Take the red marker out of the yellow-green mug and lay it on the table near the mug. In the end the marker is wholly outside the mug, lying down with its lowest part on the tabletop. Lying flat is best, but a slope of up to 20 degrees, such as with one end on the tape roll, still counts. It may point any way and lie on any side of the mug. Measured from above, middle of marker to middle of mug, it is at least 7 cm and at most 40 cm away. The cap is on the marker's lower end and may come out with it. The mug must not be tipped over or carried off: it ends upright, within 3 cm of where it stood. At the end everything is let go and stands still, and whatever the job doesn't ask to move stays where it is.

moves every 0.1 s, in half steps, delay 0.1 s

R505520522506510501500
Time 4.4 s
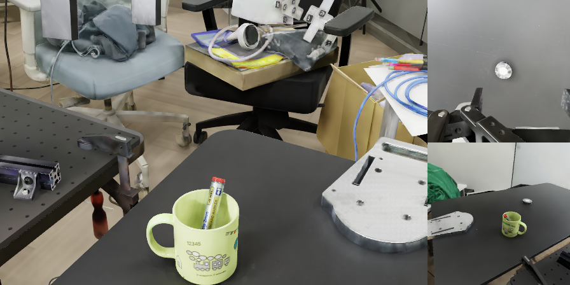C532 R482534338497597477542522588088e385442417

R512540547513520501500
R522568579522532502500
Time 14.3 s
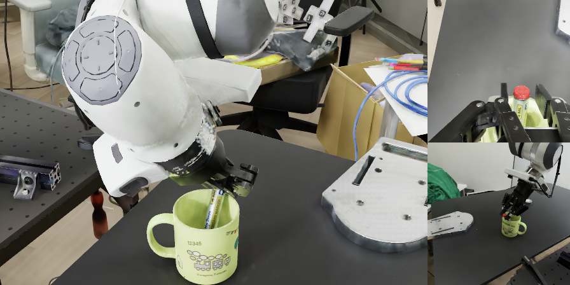C532 R503610404530577557589500454036e439455390

R500500500500500500464
R500500500500500500467
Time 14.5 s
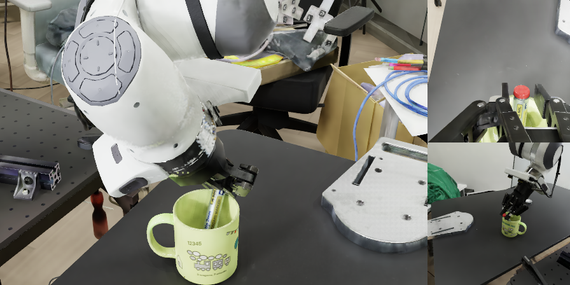C532 R503610404530577557589500454029e439455390

R500500500500500500476
R500500500500500500483
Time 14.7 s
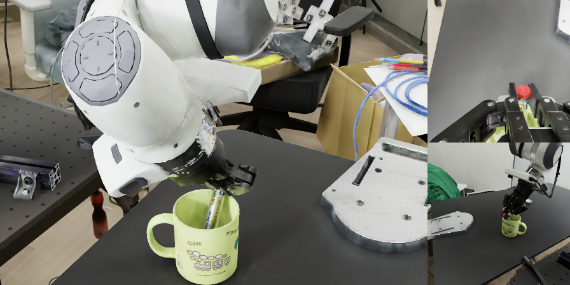C532 R503610404530577557589500454018e439455390

R500500500500500500483
R504482509497500501483
R510466518495500501490
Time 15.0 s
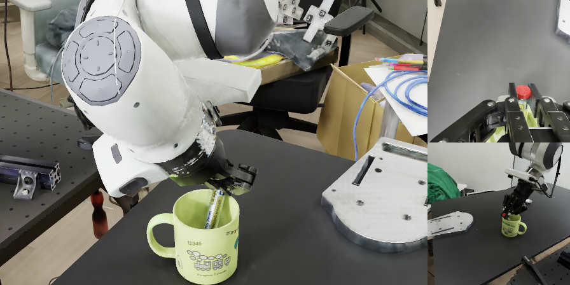C532 R503610404530577557589500454018e439454391

R515448530480500509490
R514446534469500516490
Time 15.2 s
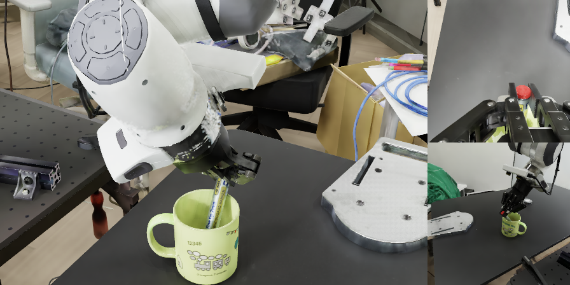C532 R504606406529579555589499454018e436452394

R516450543464500518490
R516454543466502517490
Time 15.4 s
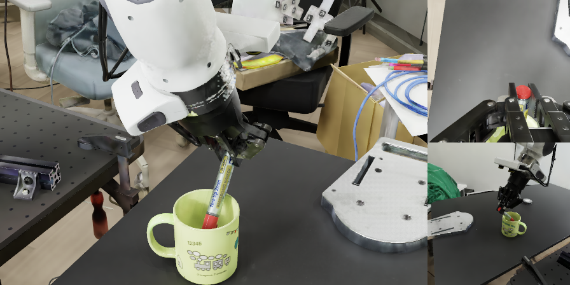C532 R507598412523588542589498455018e430448402

R515464537469502516490
R512476523479500511490
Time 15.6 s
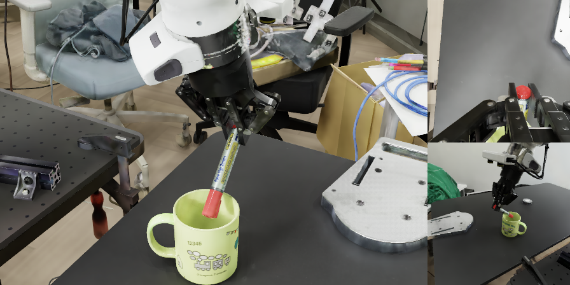C532 R509595416518593532589499455018e426446406

R513478524482500510490
R507486511486502508490
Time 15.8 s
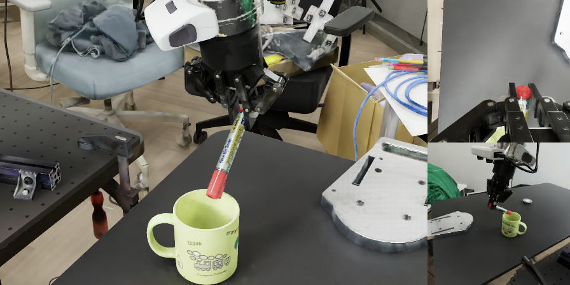C532 R510593418515595526589499455018e425445408

R505488510490502505490
R498496503
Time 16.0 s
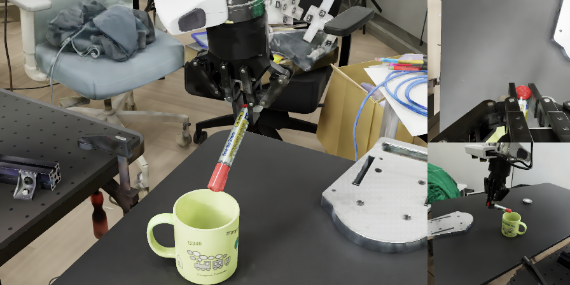C532 R511591420513597522589499455018e424445408

R498502492
hold
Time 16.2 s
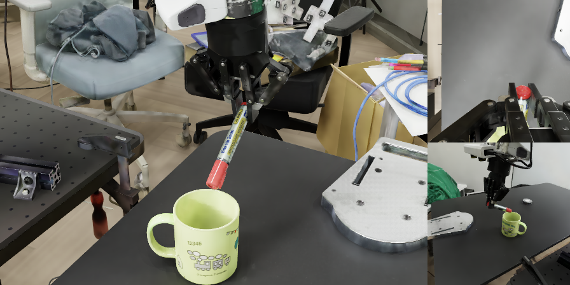C532 R510592419513597522589499454018e424445408

hold
hold
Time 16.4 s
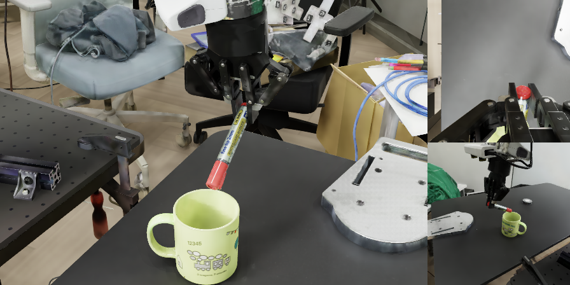C532 R510592419513597522589499454018e424445408

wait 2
R506502513493492500490
R512502526485482502490
R518512539474476505490
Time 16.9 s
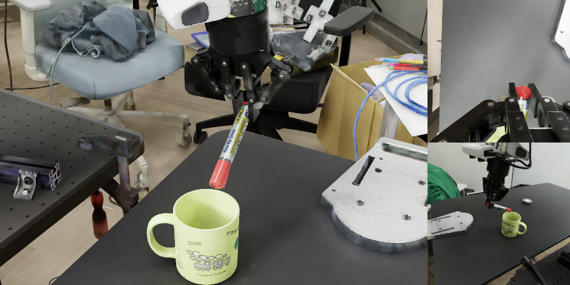C532 R512592422511598518592497461018e425446409

R520520536468470506490
R519540530465468507490
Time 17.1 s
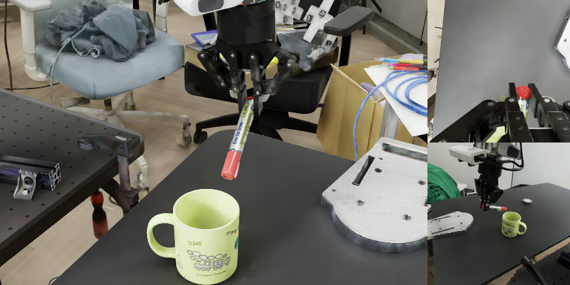C532 R513593425508599511595496469018e428447410

R519550526465470507490
R518568520466470505490
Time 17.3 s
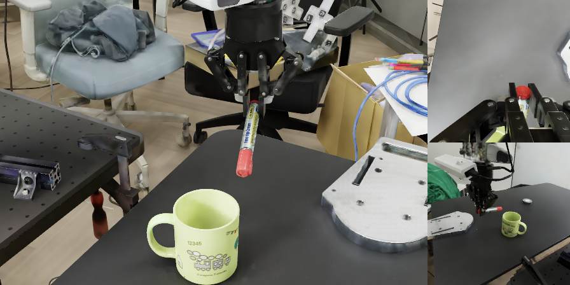C532 R515599429504600496599496485018e435450413

R517578518466468505490
R513598510474476505490
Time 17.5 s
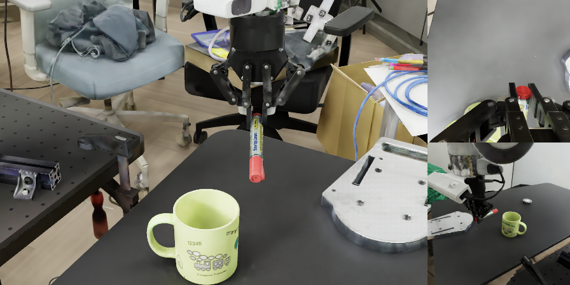C532 R516607432503599485600497498018e443455418

R511610509480482502490
R511598504493490500490
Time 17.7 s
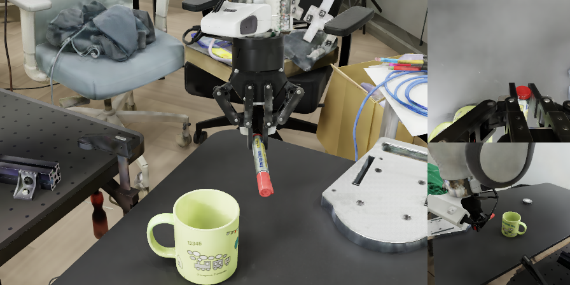C532 R516616432502598479600499503018e449461422

R508580502
R507550500
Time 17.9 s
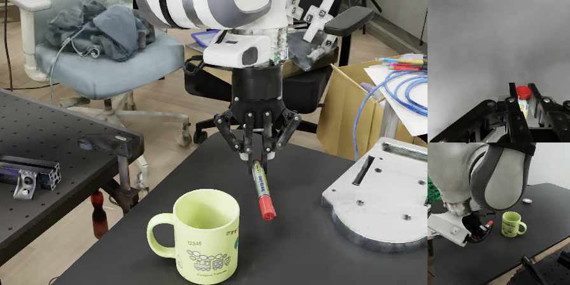C532 R517628433502597477600499506018e456469426

R503538502
R502524504
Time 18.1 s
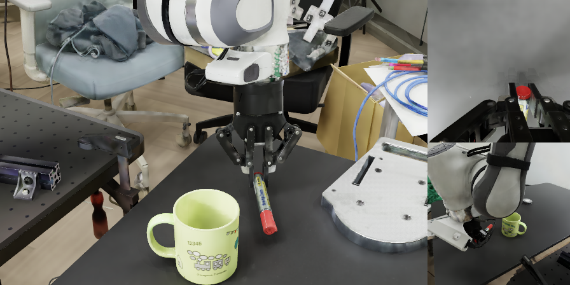C532 R517632433502597477600499506018e459472427

R503514502
R503506499
